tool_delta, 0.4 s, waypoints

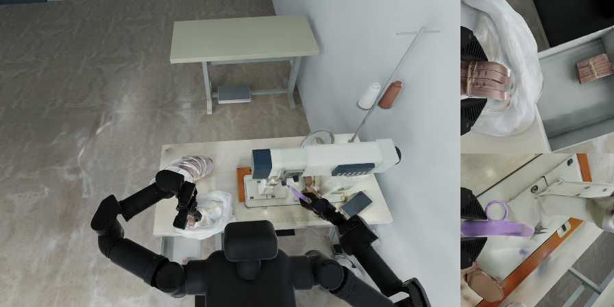R 338 1187 508, -38 65 66, 59 -37 71, 24. L -216 1191 416, 0 100 0, -96 0 29, 48. Camera 1262, -2 84 55, 100 3 0

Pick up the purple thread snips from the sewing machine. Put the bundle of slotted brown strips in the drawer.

R482491472499511501476 L498501482500499500456
